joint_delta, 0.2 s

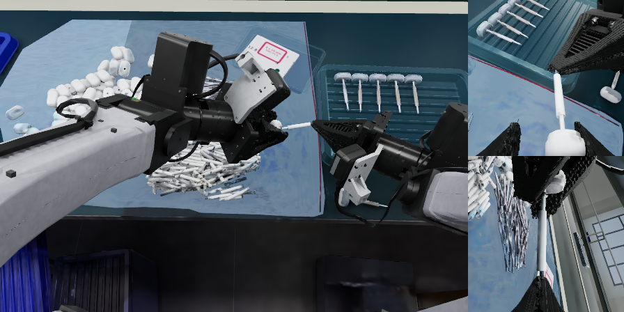R joints -22 99 28 35 -79 -100, 328 -135 99, 52 85 -13, 42 -12 90, 1. L joints -20 91 48 -3 42 25, 318 -61 110, 24 -81 -53, -92 -36 15, 40. Camera 60 -10 557, 42 2 -91, 2 -100 -1

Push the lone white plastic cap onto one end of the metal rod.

R493492499485543504499 L528474503438537535499
